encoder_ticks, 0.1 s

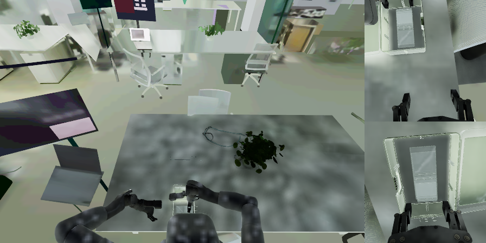R joints 63 18 -94 -82 14 65 50, 371 -27 76, -1 3 -100, 100 -5 -1, 55. L joints -88 67 128 -103 -39 6 -37, 320 191 113, -1 -54 -84, -100 2 0, 71. Camera -62 54 1358, 70 -3 -71, -2 -100 2
2770,2251,978,1110,2208,2789,2612,55,1047,2807,3503,874,1608,2115,1625,71

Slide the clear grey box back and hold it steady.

2721,2342,1051,1079,2236,2778,2576,60,1055,2784,3500,868,1598,2137,1649,32
